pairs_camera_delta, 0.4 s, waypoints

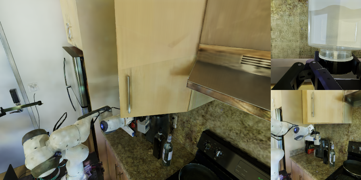R 65 178 1054, 74 -9 66, -65 -30 70, 53. Camera 1056, 0 -91 -42

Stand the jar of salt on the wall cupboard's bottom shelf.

position x=-1 y=-163 z=-39 rotation rx=+0.0 ry=+1.8 rz=+2.8 grip=-40
